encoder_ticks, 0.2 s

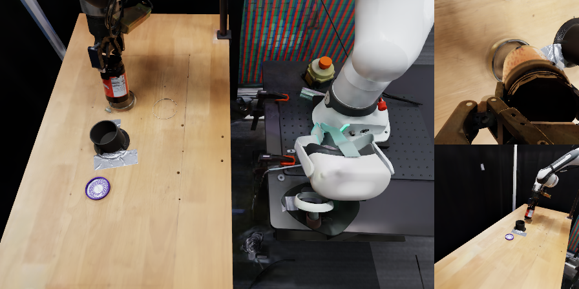R joints -30 34 21 -100 12 132 -10, 665 -61 126, 7 34 -94, 17 92 34, 71. Camera 320 480 745, 3 -46 -89, -100 -7 0
1712,2436,2289,905,2182,3554,1929,71

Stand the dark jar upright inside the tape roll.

1712,2434,2288,903,2179,3555,1931,31
